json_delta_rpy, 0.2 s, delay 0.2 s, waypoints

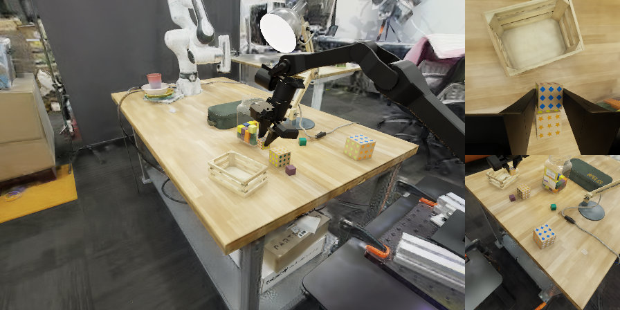R 535 87 119, 18 26 -95, 98 -14 15, 28. Camera 13 576 471, 71 -50 -49, -58 -82 -1

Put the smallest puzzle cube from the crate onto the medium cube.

{"arm": {"position": {"x": 3.4, "y": -78.7, "z": -10.6}, "rotation": {"roll": -0.1, "pitch": 1.3, "yaw": -9.9}, "grip": 0.00}}
